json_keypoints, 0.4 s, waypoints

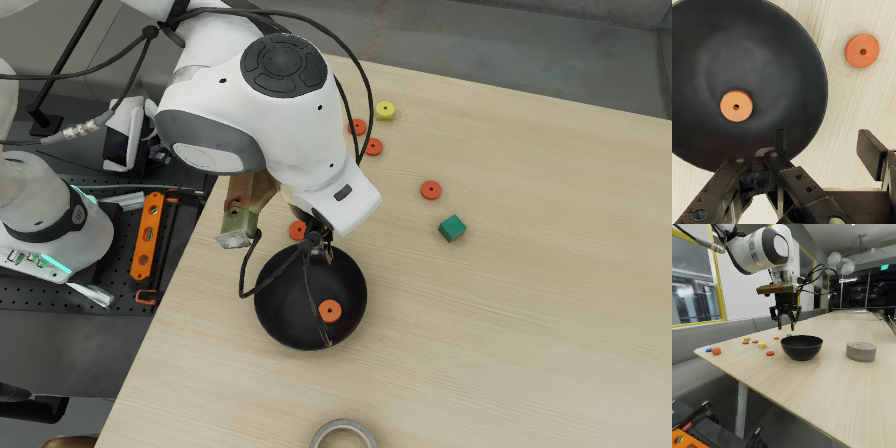R 497 -46 111, 8 2 -100, -3 100 2, 55. Camera 536 -342 731, -4 46 -89, 100 9 0
{"arm": {"points": [487.9, -48.6, 231.0, 498.5, -84.0, 110.8, 496.3, -8.8, 112.0]}}

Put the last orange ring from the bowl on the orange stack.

{"arm": {"points": [501.8, -125.0, 197.8, 492.9, -162.0, 77.8, 511.1, -88.2, 77.8]}}
